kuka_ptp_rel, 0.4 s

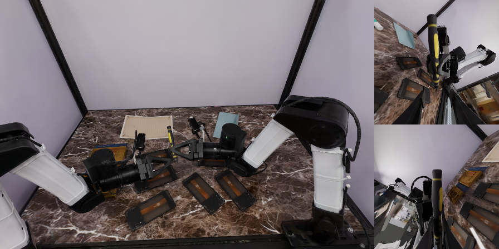R joints 51 112 39 76 -37 58, 242 4 173, 12 99 5, 56 -3 -83, 11. L joints -53 101 24 75 20 -53, 203 32 157, 29 -96 -4, -55 -20 81, 43. Camera -183 1 622, 77 -7 -63, -10 -99 -1

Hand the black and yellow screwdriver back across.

R: GRIP(0.0)
L: PTP_REL {A1 -0.82, A2 2.13, A3 3.62, A4 -1.20, A5 -0.34, A6 -0.71}
L: GRIP(41.8)
